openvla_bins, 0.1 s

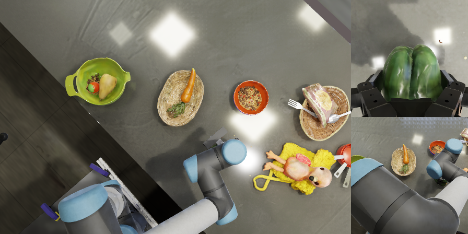R 178 137 1313, 0 12 99, 76 -64 7, 70. Camera 1367, 0 -12 -99

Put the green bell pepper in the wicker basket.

128 128 124 128 128 128 92
